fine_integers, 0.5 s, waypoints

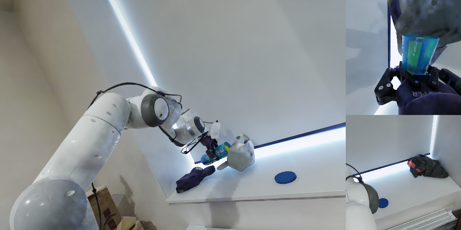R 770 296 103, 33 9 -94, -88 -32 -34, 76. Camera 35 -463 410, 60 80 3, 72 -52 -45
77037,29605,10344,-23338,16436,-3134,7567

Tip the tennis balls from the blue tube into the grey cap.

76987,29902,10264,-23467,16175,-3034,3598
